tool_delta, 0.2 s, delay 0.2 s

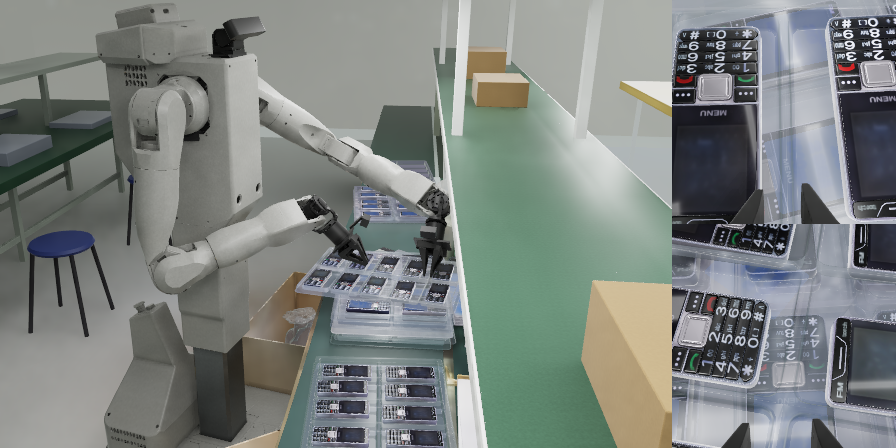R 83 774 1808, 70 71 -11, -15 -1 -99, 25. L 258 774 1722, -21 74 -64, -95 1 32, 16. Camera 920, 0 34 94, 100 0 0

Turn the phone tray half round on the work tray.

R496501506499500501501 L497504507500500499501
